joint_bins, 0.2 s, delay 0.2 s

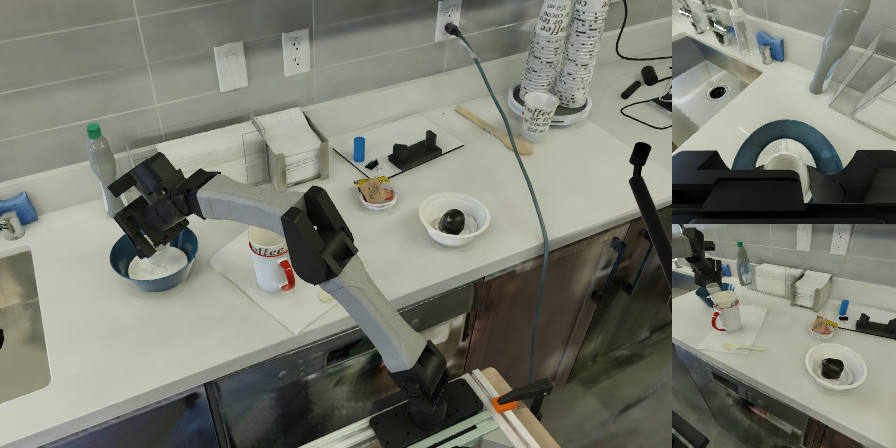R joints 34 135 126 -33 0 0, 506 341 81, 61 42 -67, 56 -83 0, 59. Camera -475 401 921, 68 -33 -65, -44 -90 -1

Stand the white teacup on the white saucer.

128 129 128 129 128 128 183
